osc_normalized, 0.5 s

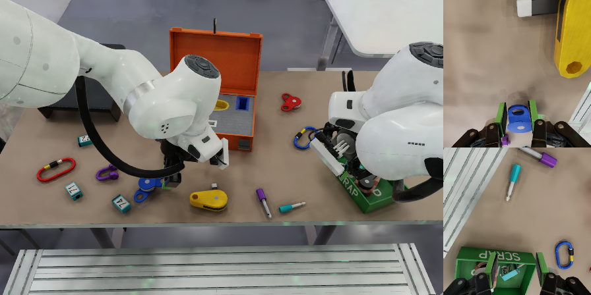R 337 -267 115, 18 11 -98, 80 56 21, 51. L 362 125 34, -1 28 -96, -99 -11 -2, 29. Camera -135 12 713, 66 -3 -75, -2 -100 2

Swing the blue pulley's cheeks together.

[-0.053, 0.403, -0.052, -0.055, 0.109, -0.020, 0.21, 0.029, 0.028, 0.005, -0.034, 0.000, 0.285, 1.00]
